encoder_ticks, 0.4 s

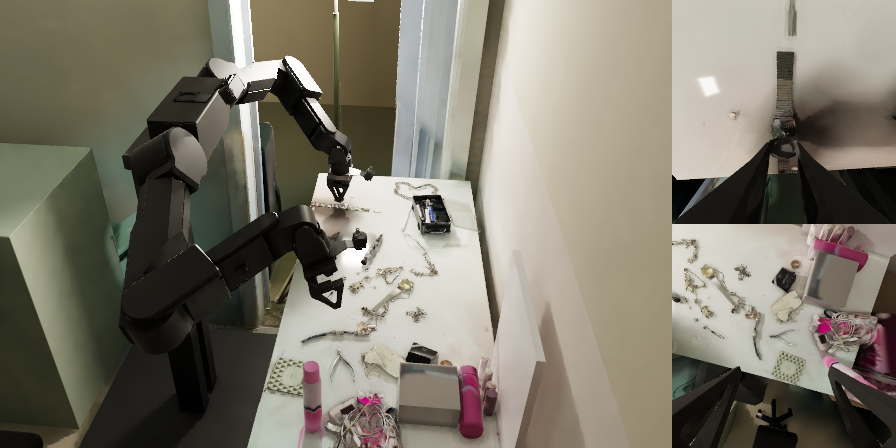R joints -32 69 29 -125 -70 -28 87, 358 -338 237, 32 9 -94, 25 -97 0, 99. L joints 52 -66 -87 113 84 43 -59, 317 332 41, 0 0 -100, -11 -99 0, 30. Camera 455 -1309 1062, -8 82 -56, 100 9 0
1681,2830,2377,630,1250,1728,3033,99,2637,1302,1060,3330,3006,2534,1379,30

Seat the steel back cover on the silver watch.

1681,2830,2377,630,1250,1728,3033,99,2632,1318,1059,3313,3005,2535,1382,27
